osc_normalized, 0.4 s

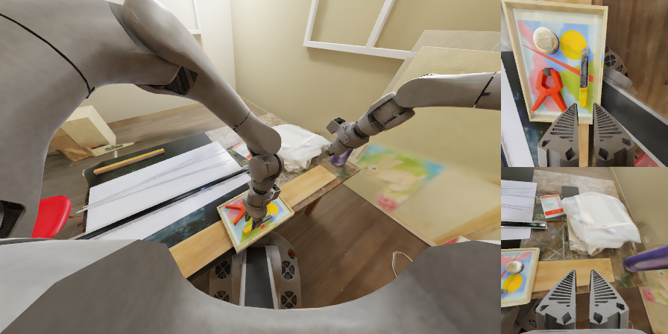R 425 -326 231, 43 9 -90, 47 -87 14, 35. L 152 27 90, -7 14 -99, -83 -55 -2, 38. Base. Head 0 45. Camera -113 26 708, 70 0 -71, 1 -100 0

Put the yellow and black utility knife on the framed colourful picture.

[0.000, 0.000, 0.000, 0.000, 0.000, 0.000, 0.40, -0.034, 0.097, 0.426, 0.001, -0.004, 0.000, 0.36, 0.000, 0.000, 0.000, 0.000, 0.000]
